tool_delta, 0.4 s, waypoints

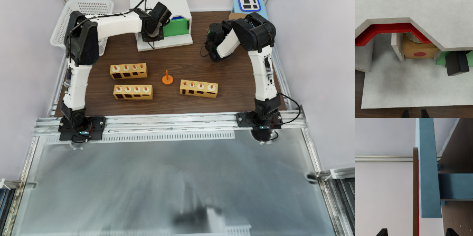R 283 648 791, 68 0 74, 1 100 -1, 55. L -129 649 730, -13 74 66, 99 2 17, 10. Camera 746, 0 92 39, 100 0 0

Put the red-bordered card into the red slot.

R499500499500499500445 L500500500500500500499
